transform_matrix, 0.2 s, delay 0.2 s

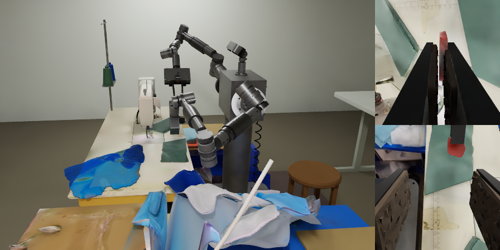R 289 -75 478, 1 71 -71, 100 0 1, 38. L 328 87 347, -2 -74 -67, 1 67 -74, 3. Camera 429 1714 951, -10 -93 -34, -99 11 0
right matrix: -0.006 1.000 0.006 0.289 0.705 0.000 0.709 -0.075 0.709 0.008 -0.705 0.478; gripper: 0.038
left matrix: -1.000 0.012 -0.025 0.328 0.027 0.672 -0.740 0.087 0.008 -0.741 -0.672 0.347; gripper: 0.003

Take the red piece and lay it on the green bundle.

right gripper: 0.037
left matrix: -1.000 0.001 -0.003 0.321 0.003 0.674 -0.739 0.157 0.001 -0.739 -0.674 0.281; gripper: 0.000
